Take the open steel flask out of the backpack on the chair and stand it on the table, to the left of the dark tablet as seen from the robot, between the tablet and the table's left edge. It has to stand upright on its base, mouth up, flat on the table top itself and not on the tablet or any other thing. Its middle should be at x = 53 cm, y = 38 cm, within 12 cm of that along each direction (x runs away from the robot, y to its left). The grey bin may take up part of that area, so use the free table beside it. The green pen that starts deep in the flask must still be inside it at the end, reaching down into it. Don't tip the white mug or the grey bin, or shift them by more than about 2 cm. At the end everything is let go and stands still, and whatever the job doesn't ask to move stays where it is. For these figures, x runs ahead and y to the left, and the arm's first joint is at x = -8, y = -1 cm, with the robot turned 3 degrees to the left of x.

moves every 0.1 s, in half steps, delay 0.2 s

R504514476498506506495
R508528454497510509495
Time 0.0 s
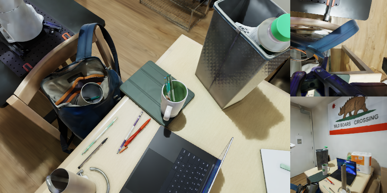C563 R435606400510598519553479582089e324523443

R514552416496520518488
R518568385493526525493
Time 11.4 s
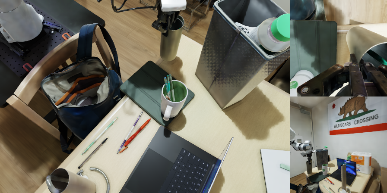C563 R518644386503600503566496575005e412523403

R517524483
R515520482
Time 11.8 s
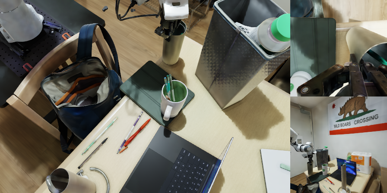C563 R520648385503600504567495574005e415526401

R505508487494496500495
R502502488494496500495
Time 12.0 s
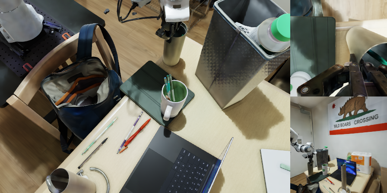C563 R521649384503600504567495574005e416527401

R502500490496496501495
R500500489495496502495
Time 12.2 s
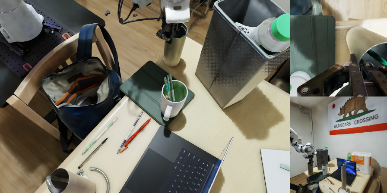C563 R521649384503600504567495574005e417527401

R500500489495496502495
R499500491
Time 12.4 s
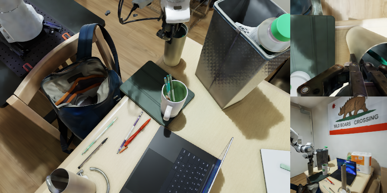C563 R522649384504600504567495574005e417527401

R498500493
R497500497
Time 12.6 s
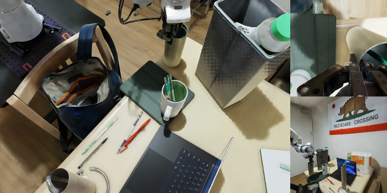C563 R522649383503600502566496575005e417527401

hold
hold
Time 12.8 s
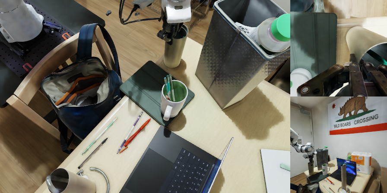C563 R522649383503600502566496575005e417528401

hold
hold
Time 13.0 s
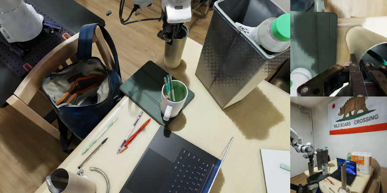C563 R522649383503600502566497575005e417528401

hold
R497500501500500500525
R497500501500500500525
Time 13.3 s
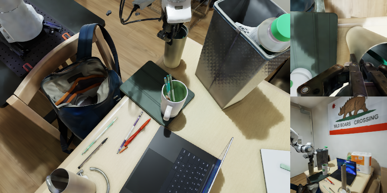C563 R522649383503600502566497575005e417528401

R500500500500500500524
R497502501500500500514
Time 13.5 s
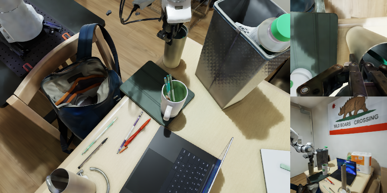C563 R522649383503600502566497575016e417528401

R495504502500500500506
R495504502
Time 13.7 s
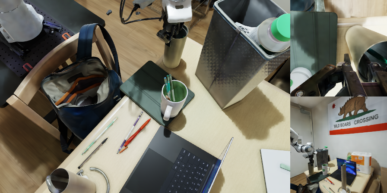C563 R522649383503600502566497575031e417528401

R495504502
R496504501
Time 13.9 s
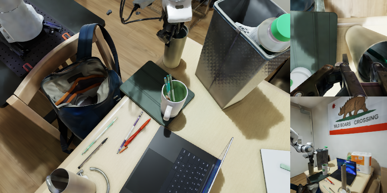C563 R522649383503600502566497575030e417528401

R496504501
R496504501
R496502501
hold
R501472498
